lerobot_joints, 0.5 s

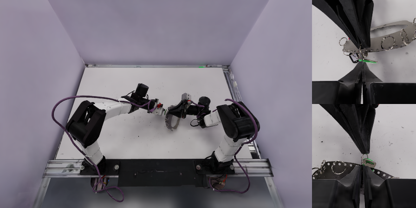R joints 12 104 29 65 -68 -5, 294 -79 100, 16 99 -6, 98 -16 -7, 2. L joints -34 104 61 -1 52 67, 301 -36 107, -8 -90 -43, -84 29 -45, 2. Camera -110 11 854, 52 -1 -86, -1 -100 0
{"right_j1.pos": 12.3, "right_j2.pos": 104.0, "right_j3.pos": 28.8, "right_j4.pos": 65.4, "right_j5.pos": -68.1, "right_j6.pos": -5.2, "right_grip.pos": 2, "left_j1.pos": -34.0, "left_j2.pos": 103.9, "left_j3.pos": 61.0, "left_j4.pos": -0.5, "left_j5.pos": 52.3, "left_j6.pos": 67.0, "left_grip.pos": 2}

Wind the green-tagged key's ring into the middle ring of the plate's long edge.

{"right_j1.pos": 12.4, "right_j2.pos": 103.8, "right_j3.pos": 28.4, "right_j4.pos": 66.0, "right_j5.pos": -67.1, "right_j6.pos": -5.2, "right_grip.pos": 0, "left_j1.pos": -35.0, "left_j2.pos": 100.8, "left_j3.pos": 55.2, "left_j4.pos": 8.5, "left_j5.pos": 46.9, "left_j6.pos": 57.4, "left_grip.pos": 0}
